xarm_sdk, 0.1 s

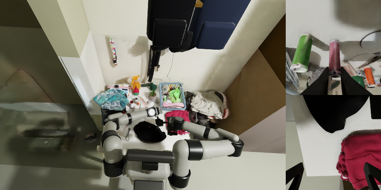R 301 -181 148, -1 0 -100, 100 -2 -1, 89. L 494 -67 62, 46 13 -88, -27 96 1, 17. Camera -140 40 1215, 57 -1 -82, 2 -100 3
right.set_servo_cartesian([300.8, -181.3, 148.5, -179.7, -0.2, 89.0])
right.set_gripper_position(843)
left.set_servo_cartesian([493.7, -67.5, 61.9, 179.5, 28.3, -164.8])
left.set_gripper_position(162)

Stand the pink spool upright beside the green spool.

left.set_servo_cartesian([493.8, -67.3, 66.8, 179.5, 28.3, -164.7])
left.set_gripper_position(67)
